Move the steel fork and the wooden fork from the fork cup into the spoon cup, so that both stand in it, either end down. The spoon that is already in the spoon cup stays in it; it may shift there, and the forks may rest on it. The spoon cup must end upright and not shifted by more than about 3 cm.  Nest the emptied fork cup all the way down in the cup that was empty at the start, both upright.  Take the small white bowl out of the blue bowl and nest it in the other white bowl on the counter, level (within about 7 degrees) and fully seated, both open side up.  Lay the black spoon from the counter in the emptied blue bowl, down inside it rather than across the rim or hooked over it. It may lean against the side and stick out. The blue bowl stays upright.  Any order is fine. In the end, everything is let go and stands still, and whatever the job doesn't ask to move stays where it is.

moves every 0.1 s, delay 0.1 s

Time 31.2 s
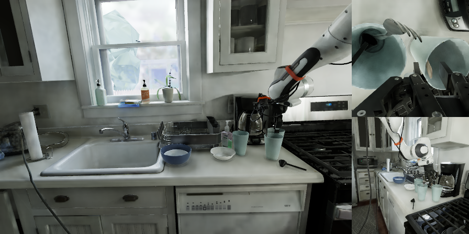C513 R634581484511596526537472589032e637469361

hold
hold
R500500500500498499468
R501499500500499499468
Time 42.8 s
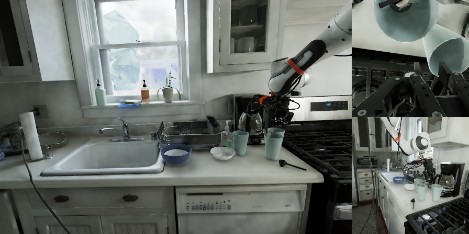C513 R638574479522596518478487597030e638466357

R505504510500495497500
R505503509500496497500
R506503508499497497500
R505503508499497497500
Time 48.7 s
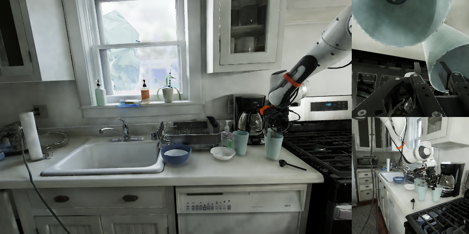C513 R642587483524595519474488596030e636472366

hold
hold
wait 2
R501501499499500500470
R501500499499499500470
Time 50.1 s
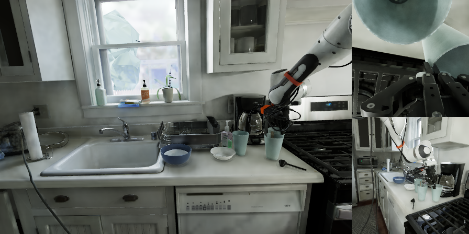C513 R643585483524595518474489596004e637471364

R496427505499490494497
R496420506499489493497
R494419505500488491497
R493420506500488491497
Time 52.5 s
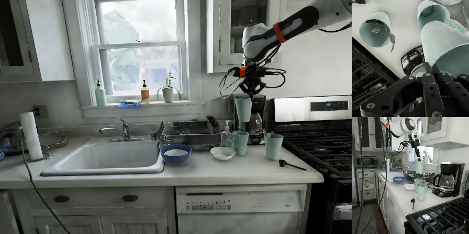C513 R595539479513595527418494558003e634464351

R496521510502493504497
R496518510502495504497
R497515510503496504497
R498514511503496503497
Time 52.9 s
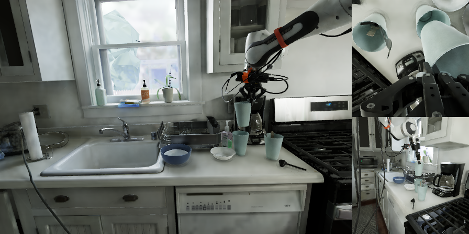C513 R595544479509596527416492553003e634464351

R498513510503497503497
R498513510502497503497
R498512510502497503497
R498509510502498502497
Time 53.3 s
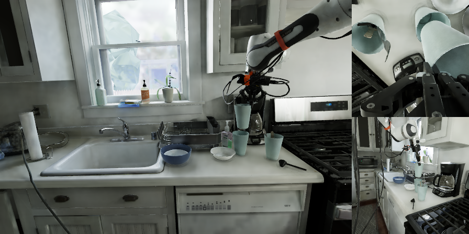C513 R595547479506596527414491551003e635464351

R498507511503499502497
R497505511503499501497
R496504511503499501497
R497504510503499501497
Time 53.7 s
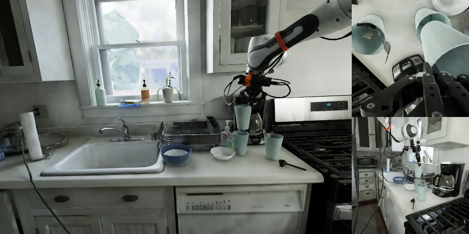C513 R596548479505596527414491550003e635464351

R497504511503500501497
R498504509
R499504507
R499502504
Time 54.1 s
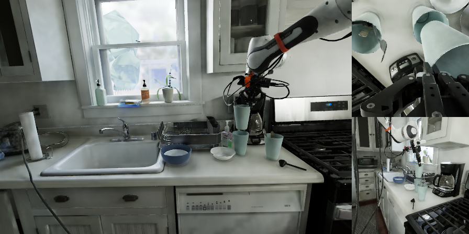C513 R595548481504596529414489549003e634464352

R500500502
R500498501
R500497501
R500498500
R500498500
R500498500
R501498500
hold
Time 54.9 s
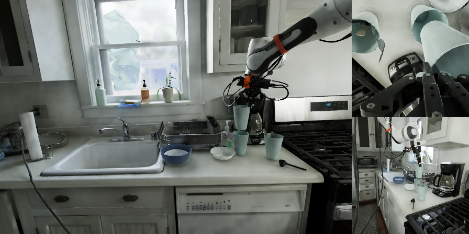C513 R595549482504595530414488549003e634465352

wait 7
R500508498
R499517498
R499531498
R499544499501499499497
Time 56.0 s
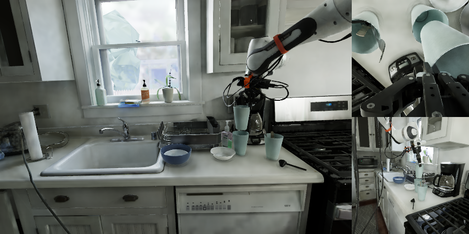C513 R595551481504596529414489550003e634465353

R499539501
R500542501
R500540502
R501536502
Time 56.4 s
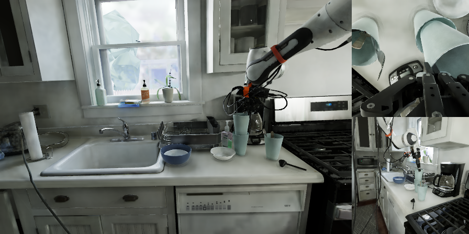C513 R595561481504596528414489550003e633466355

R501534502
R501530502
R501523502
R501519502
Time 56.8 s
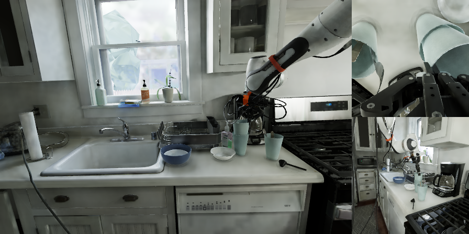C513 R594571481504596528414489550003e631468358

R501517501
R501515501
R501513501
R501512501
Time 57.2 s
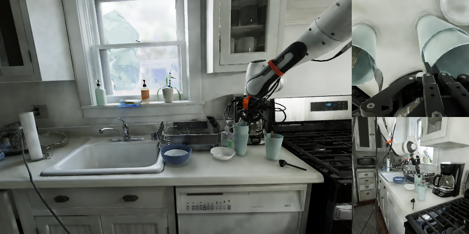C513 R594575481504596528414489550003e631469359

R501512501
R501513501
R501514501
R501512501
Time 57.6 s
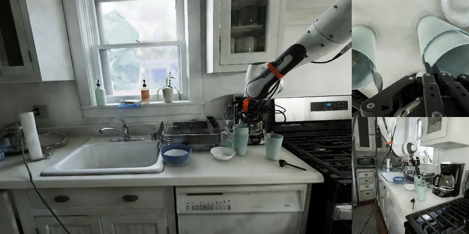C513 R594577481504596529414489550003e630470360

R501509502
R501507502
R501505501
R501504501
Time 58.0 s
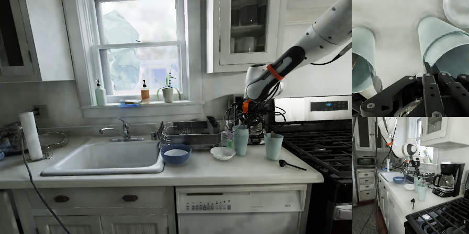C513 R594579481504596528414489550003e630470361

R501504501
R501504501
R501503500
hold
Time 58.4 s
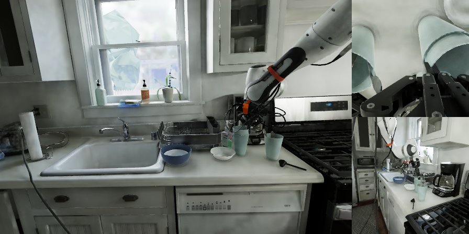C513 R595579481505595530414489549003e630470361

hold
hold
hold
R500499500500501500519
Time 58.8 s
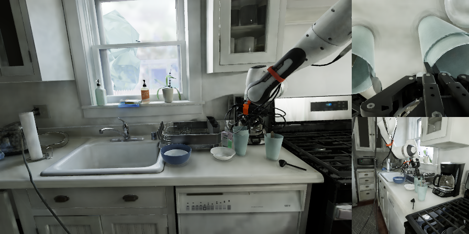C513 R595580481505595530414489549003e630470361

R500499500500501500519
R500490498500500500517
R499482495500499500508
R489475494500494498500
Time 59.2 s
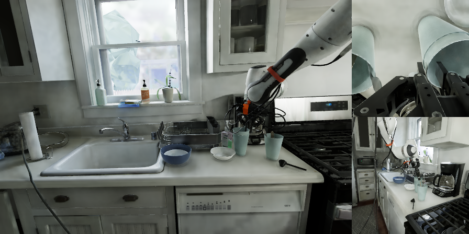C513 R595579482505595531414488549022e630470360

R479470493500488496500
R467478491499484494500
R459486491498482493500
R457494493497482492500
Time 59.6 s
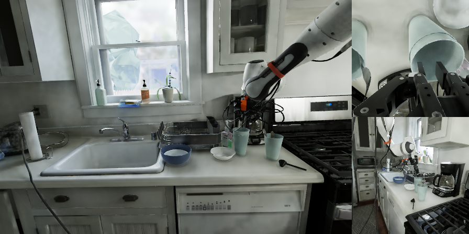C513 R588573481504594534409489540022e629469358

R456500496497482492500
R455504500497483492500
R455506502498483492500
R453508503498483492500
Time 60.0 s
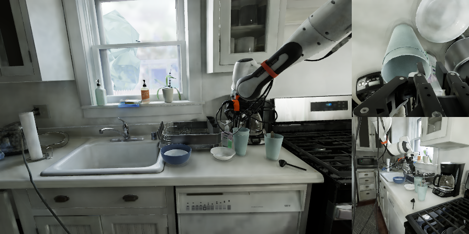C513 R572572478504593535403495523022e625470359

R452508503498483492500
R452508503497483492500
R452507504497483492500
R452507504498483492500
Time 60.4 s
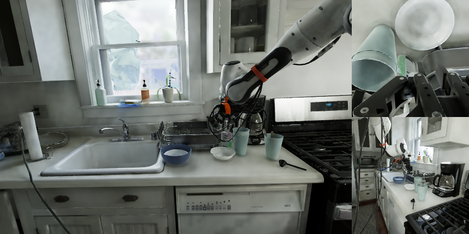C513 R558574478503593536400501507022e620474362

R453507505498483493500
R452508504498483493500
R452509504498483492500
R452508504498484492500
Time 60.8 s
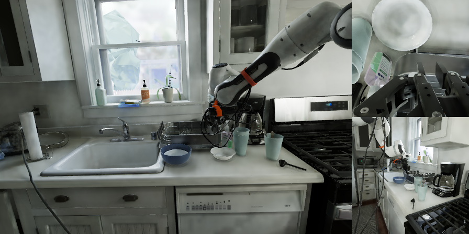C513 R544575478502593538401506491022e614480365

R452509505498483492500
R451510505498483492500
R453511506498483492500
R453514506498483492500
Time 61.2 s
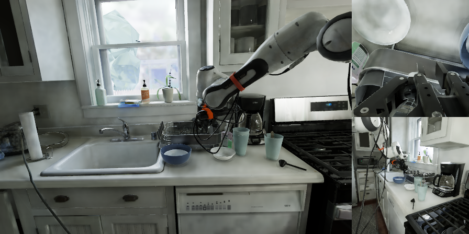C513 R531577477502592539403511477022e608486368

R452515506498482492500
R456515506498483492500
R460518507498484493500
R466518508498485493500
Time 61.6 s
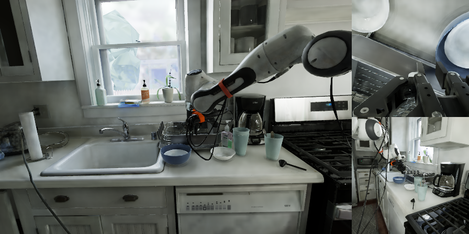C513 R516581477501592540410518460022e600496371

R472518508498486494500
R478516508498488495500
R485511506498492496500
R490510505498493496500
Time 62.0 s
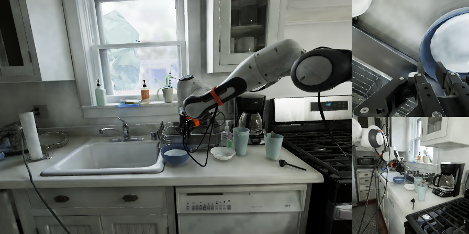C513 R509586478500591540416522451022e596504373

R494510504498494496500
R496510503497494496500
R497511503497494497500
R497511502497494497500
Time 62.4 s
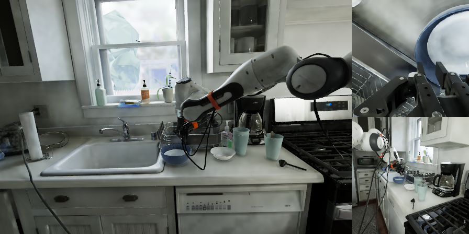C513 R506588479500591541419524446022e594509374

R497511502497494497500
R497510502497495497500
R498507502497496498500
R500505501497497498500
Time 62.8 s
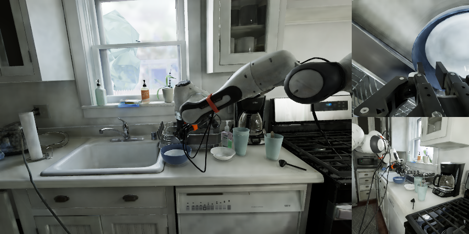C513 R505591480500591541422525443022e593511374

R501503501497498498500
R502501500497498498500
R502501500497499498500
R502502499497499498500
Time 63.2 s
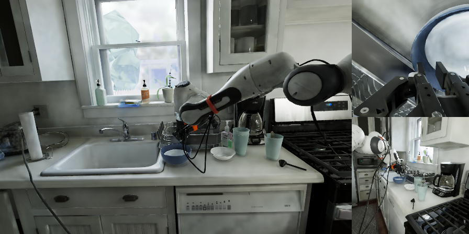C513 R505591480500591541422526442022e593513375

R501502500
R501502501
R501502501
hold
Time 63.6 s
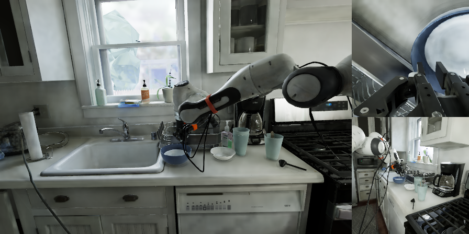C513 R505592480501592539423526441022e593514375

hold
hold
R500499498
hold
